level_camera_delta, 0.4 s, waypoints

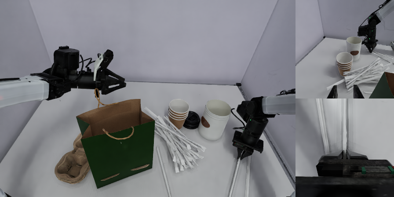R 390 655 409, -6 98 -18, -86 4 51, 5. L -79 387 525, 95 21 22, 22 0 -97, 22. Camera 676, 2 66 75, 100 -3 0

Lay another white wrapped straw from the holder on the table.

R501504506502500502499 L500500500500500500501
